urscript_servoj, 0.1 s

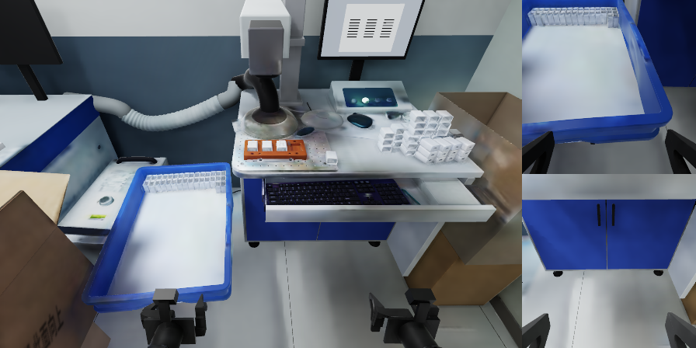R joints 32 -3 -3 127 -5 -26 1, 441 -248 180, 93 0 -36, -1 -100 -2, 89. L joints -31 3 4 -125 5 27 1, 445 253 164, 92 0 -39, 0 -100 1, 89. Torso joints -520. Base. Camera 155 61 800, 77 0 -64, 0 -100 0
servoj([0.5510, -0.0519, -0.0583, 2.2096, -0.0851, -0.4557, 0.0093]) # right
rq_move(2) # right
servoj([-0.5364, 0.0590, 0.0644, -2.1762, 0.0813, 0.4710, 0.0189]) # left
rq_move(2) # left
set_torso([-0.520])
set_base([0.000, 0.000, 0.0000])

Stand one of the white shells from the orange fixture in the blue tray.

set_base([0.005, -0.008, 0.0000])
